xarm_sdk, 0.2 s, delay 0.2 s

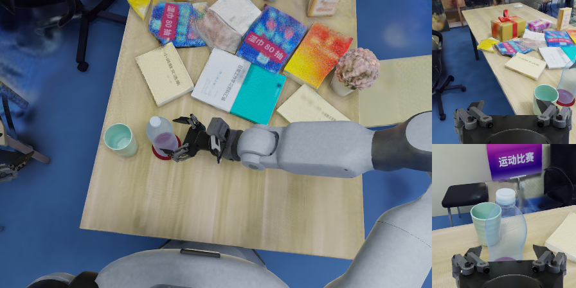R 407 144 121, 22 82 -53, 97 -26 0, 89. L 299 456 270, 76 -29 -58, -37 -93 -2, 90. Camera 121 -24 982, 30 3 -95, 11 -99 0
right.set_servo_cartesian([407.1, 143.8, 120.9, -180.0, -58.1, 75.2])
right.set_gripper_position(846)
left.set_servo_cartesian([299.1, 456.3, 269.6, -178.2, -54.5, -23.1])
left.set_gripper_position(850)

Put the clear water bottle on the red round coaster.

right.set_servo_cartesian([391.8, 93.0, 178.3, -179.9, -58.2, 75.2])
right.set_gripper_position(850)
